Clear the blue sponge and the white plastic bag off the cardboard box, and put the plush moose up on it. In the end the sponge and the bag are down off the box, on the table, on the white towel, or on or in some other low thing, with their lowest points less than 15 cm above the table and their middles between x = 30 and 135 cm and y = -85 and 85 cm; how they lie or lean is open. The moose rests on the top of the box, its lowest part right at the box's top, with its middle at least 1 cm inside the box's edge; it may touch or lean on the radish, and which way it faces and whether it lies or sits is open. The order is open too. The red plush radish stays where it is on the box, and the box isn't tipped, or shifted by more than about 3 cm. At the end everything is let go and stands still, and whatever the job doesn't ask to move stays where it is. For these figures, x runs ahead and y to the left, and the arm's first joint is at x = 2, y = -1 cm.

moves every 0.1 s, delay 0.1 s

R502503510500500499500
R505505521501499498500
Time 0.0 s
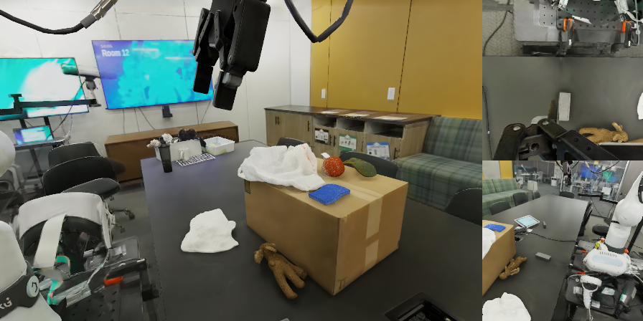C518 R491508328466594505461481590084e395439320

R510510541501499495500
R514514557502499493500
R517518573502499491500
R519521581502499490500
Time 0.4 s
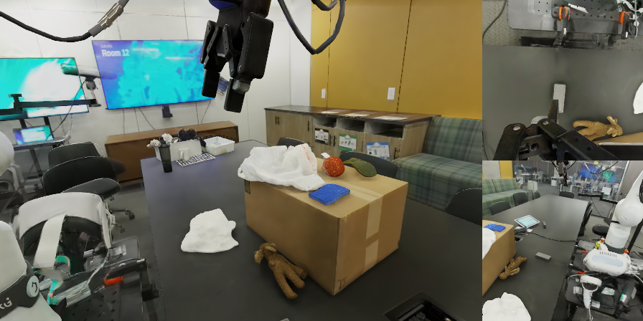C518 R494511339470595505457482589084e396439321

R520522586503499490500
R520523587503499490500
R521522586503500490500
R522522586503500490500
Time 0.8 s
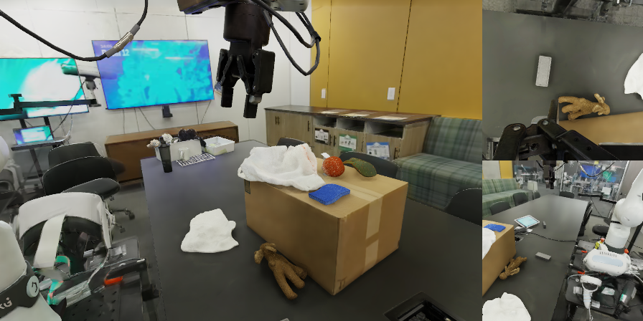C518 R499517364480598506452485587084e399439324

R522522586503500490500
R523522586504499490500
R524521587504499490500
R525519588504499491500
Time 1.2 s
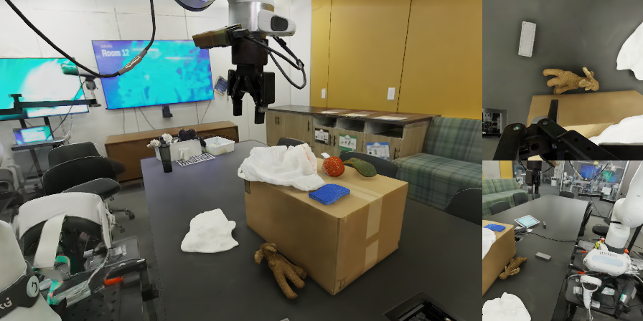C518 R504523386490599508449488585084e403440329

R526518589503500491500
R527519590503499491500
R529519589502499490500
R531520589502499489500
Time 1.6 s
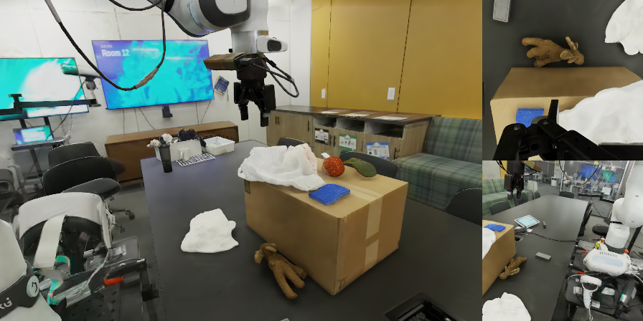C518 R510530416500599512445490583084e413442338

R532520589502499489500
R532520590502499489500
R532520590502499489500
R532520591502499489500
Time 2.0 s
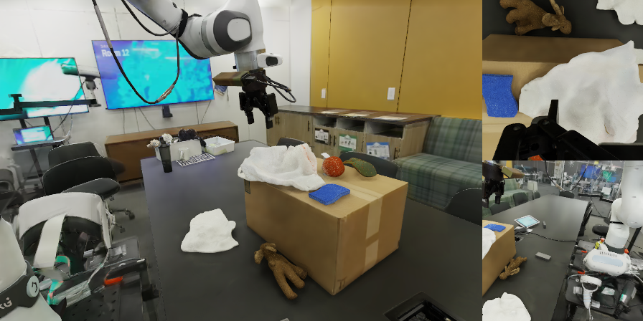C518 R516537441511598515442494581084e424448350

R530518584502499490500
R529517578502499491500
R526512562501500492500
R524508549501500493500
